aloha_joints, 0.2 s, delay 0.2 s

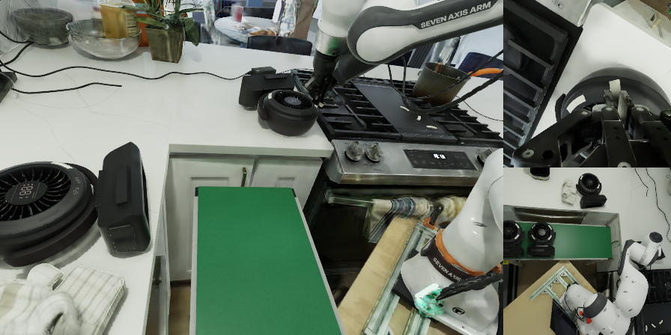R joints 15 -17 -13 -134 -27 121 28, 482 -66 167, 9 -33 -94, 23 92 -30, 11. Camera 180 637 486, 44 -64 -63, -74 -66 15
[0.257, -0.298, -0.233, -2.340, -0.480, 2.106, 0.481, 0.12]

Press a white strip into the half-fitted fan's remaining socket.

[0.345, -0.063, -0.171, -2.138, -0.546, 2.085, 0.165, 0.00]
